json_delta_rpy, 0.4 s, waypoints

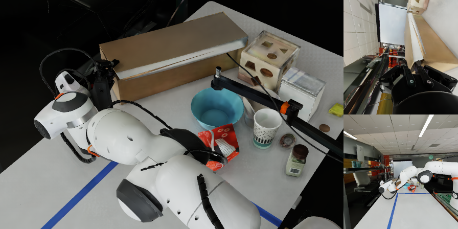R 779 -398 151, 9 -99 -8, -12 7 -99, 22. Camera 3 344 1132, 39 -53 -76, -80 -59 0

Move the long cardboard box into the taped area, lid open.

{"arm": {"position": {"x": -4.0, "y": 1.1, "z": 1.7}, "rotation": {"roll": 0.2, "pitch": 0.7, "yaw": 0.1}}}
